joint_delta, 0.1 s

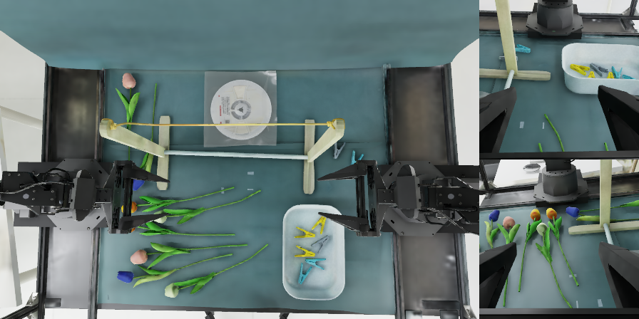R joints 0 -51 68 -4 -10 8, 2 -172 283, 0 99 -11, 100 -1 -10, 63. L joints -1 -50 68 -2 -10 -2, -4 170 270, -1 -99 -16, -100 0 6, 63. Camera 7 -20 975, 10 4 -99, 1 -100 -3

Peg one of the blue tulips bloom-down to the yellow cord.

R536552440544595597475 L475574420495594476461
